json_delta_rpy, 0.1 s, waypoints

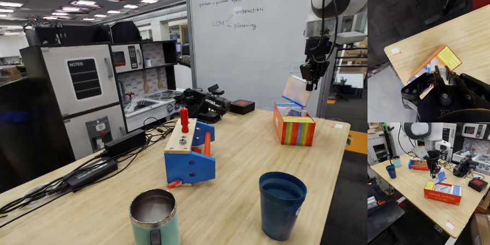R 424 -287 212, -1 -1 -100, 38 93 -2, 21. Camera 310 562 386, 61 -70 -36, -77 -64 -6

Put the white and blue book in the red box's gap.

{"arm": {"position": {"x": 10.0, "y": -10.6, "z": -11.1}, "rotation": {"roll": -0.4, "pitch": -1.6, "yaw": 0.0}, "grip": 0.00}}
